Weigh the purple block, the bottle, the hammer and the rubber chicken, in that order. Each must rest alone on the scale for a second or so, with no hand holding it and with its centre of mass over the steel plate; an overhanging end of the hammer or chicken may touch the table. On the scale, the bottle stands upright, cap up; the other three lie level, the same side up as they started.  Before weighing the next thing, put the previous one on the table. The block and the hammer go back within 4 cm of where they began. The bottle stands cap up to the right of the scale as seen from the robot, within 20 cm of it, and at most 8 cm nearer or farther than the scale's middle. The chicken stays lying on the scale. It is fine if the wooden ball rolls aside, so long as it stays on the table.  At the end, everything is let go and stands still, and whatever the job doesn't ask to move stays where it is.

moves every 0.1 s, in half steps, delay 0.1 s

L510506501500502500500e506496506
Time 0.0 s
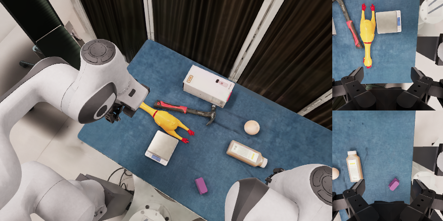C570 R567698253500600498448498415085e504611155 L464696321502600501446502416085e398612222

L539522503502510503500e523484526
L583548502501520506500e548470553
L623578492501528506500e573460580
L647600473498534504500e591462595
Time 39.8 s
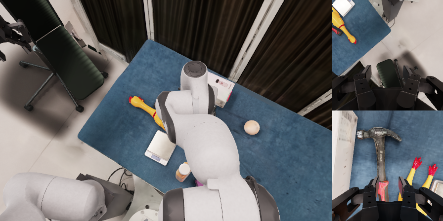C570 R524755341505600497474499404036e520629243 L396649343500600500406500467058e407609227

R498502515503496505500
R501502513503496505500
R502502511503496505500
R500502507
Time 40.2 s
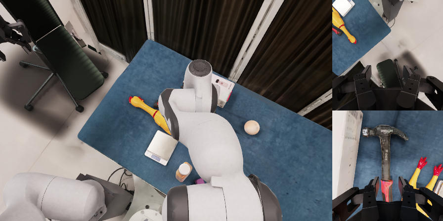C570 R524755344501600499476500403036e522630244 L396649343500600500406500467058e407609227

hold
R496500500
hold
hold
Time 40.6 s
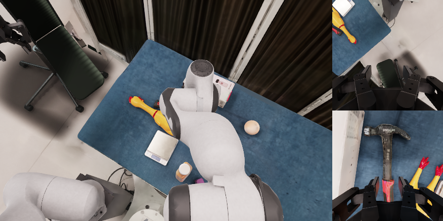C570 R524755344500600500477500403036e523631244 L396649343500600500406500467058e407609227

hold
R500518500
R502536503
R503546505500502500500
R501538506
R502524503
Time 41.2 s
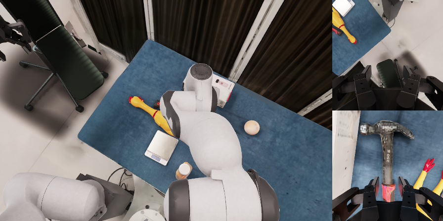C570 R524763345500600500476500403036e523634247 L396649343500600500406500467058e407609227

R501518502
R500518500
R501516502
R501514502
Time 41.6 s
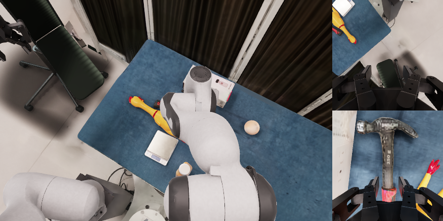C570 R524767345500600500476500403036e523636249 L396649343500600500406500467058e407609227

R501514502
R501514502
R501508502500500500464
R501504502500500500464
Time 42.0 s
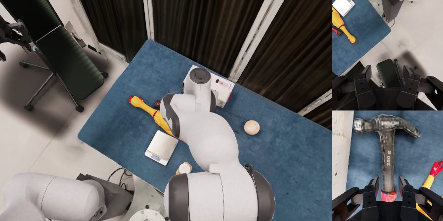C570 R524770345500600499476500403035e523638250 L396649343500600500406500467058e407609227

R500500500500500500467
R500500500500500500476
R502502499500500500478
R502502499500500500478
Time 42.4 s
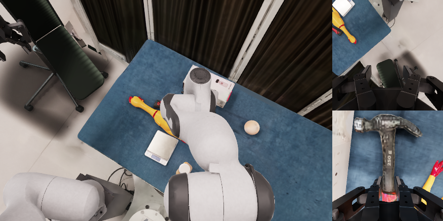C570 R524770345500600500476500403022e523637250 L396649343500600500406500467058e407609227

R500470500500502500478
R500440500
R494402494500512500490
R490390487499520498490
R473416470499520498490
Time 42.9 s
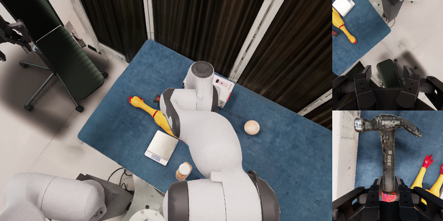C570 R524753344500600500468500405022e521630244 L396649343500600500406500467058e407609227

R458442460499518498490
R451474452500516500490
R456486457502514499490
R459494459502512499490
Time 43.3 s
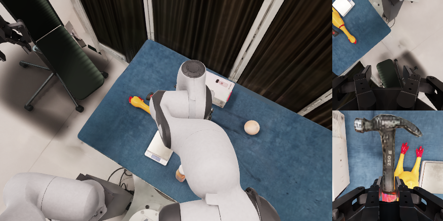C570 R515746337500600499458499409022e518623236 L396649343500600500406500467058e407609227

R457498456502514499490
R454496458502514499490
R456496457502512499490
R457496458502514499490
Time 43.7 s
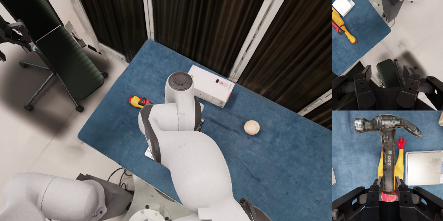C570 R505746327499600499449499414022e515619230 L396649343500600500406500467058e407609227

R457496458502514499490
R457500458501512497490
R458504460501514497490
R461516462502514499490
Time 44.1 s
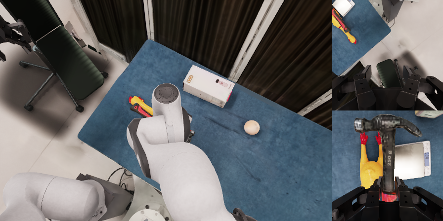C570 R495747318500600499440499420022e513616225 L396649343500600500406500467058e407609227

R465526465502512499490
R473540474500514500490
R479550484500514500490
R490552494503508501490
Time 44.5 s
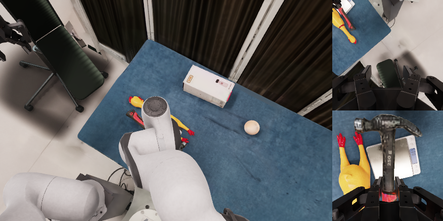C570 R488755311500600499432499426022e510616225 L396649343500600500406500467058e407609227

R496548500
R497530502
R498518504
R498506504
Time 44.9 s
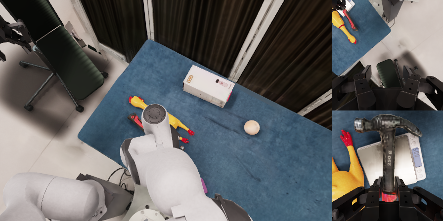C570 R488764310500600500431500428022e508620231 L396649343500600500406500467058e407609227

R497504502
R497502502
R497500502
R498496504500500500514
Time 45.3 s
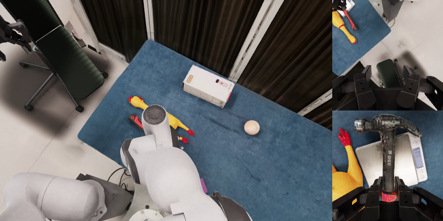C570 R488766310500600500431500428022e507621232 L396649343500600500406500467058e407609227

R498496504500500500514
R497488502500500500514
R499484498500500500508
R501464497
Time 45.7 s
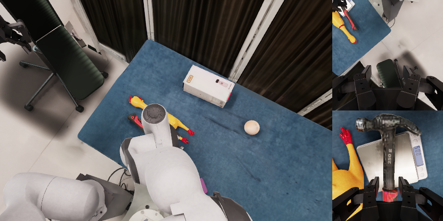C570 R487764311500600500431500428036e508620230 L396649343500600500406500467058e407609227

R501450497
R502464496
R502490496
R503510498
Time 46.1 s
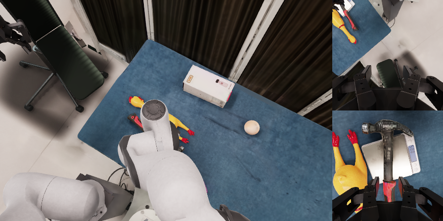C570 R487756311499600500431500428036e509617226 L396649343500600500406500467058e407609227

R501506502
hold
hold
hold
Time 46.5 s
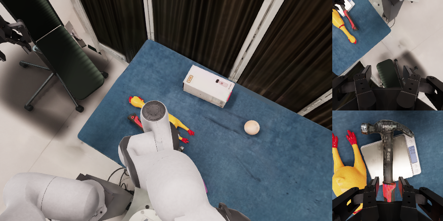C570 R487757311500600500431500428036e509617227 L396649343500600500406500467058e407609227

hold
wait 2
R501520502
R501540502
R500542500
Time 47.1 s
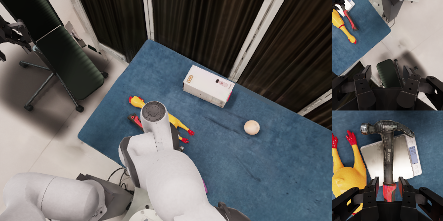C570 R488761311500600500431500428036e508618228 L396649343500600500406500467058e407609227

R498524504
R497506502
R497506502
R497506499498500501464
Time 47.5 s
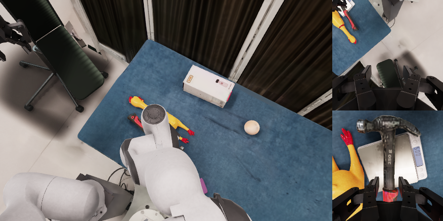C570 R488765311501600500430501428036e507621231 L396649343500600500406500467058e407609227

R497504502498500501464
R498500501498500501467
R497502499498500501476
R497502499500500500478
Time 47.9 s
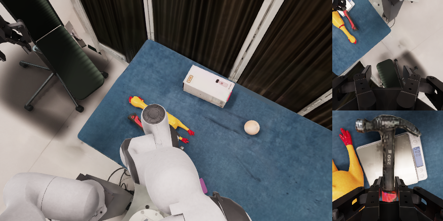C570 R488765311501600500430500428022e507621231 L396649343500600500406500467058e407609227

R497502499500500500478
R497470499500498500478
R497440499
R508402505500490500490
R517390509500480500490
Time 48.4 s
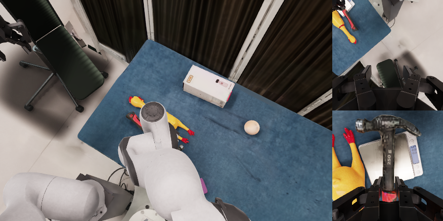C570 R487758311500600500432500426022e508618228 L396649343500600500406500467058e407609227

R535424523500480500490
R545454533500484500490
R537484527499492498490
R534492529499492498490
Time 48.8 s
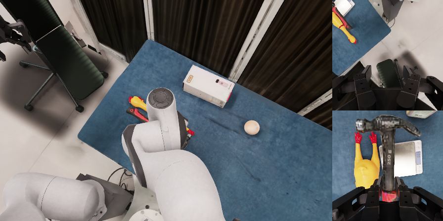C570 R494744316500600500442500419022e513614222 L396649343500600500406500467058e407609227

R535498535500486500490
R553504545500486500490
R558508542500488500490
R545506541500488500490
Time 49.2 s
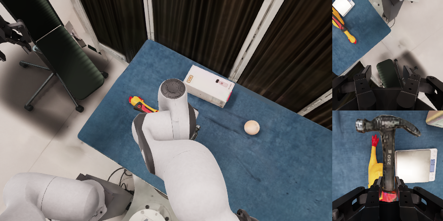C570 R505745324500600500451500413022e514617227 L396649343500600500406500467058e407609227

R543506542500486500490
R549506543500486500490
R552506544500488500490
R546508542498488501490
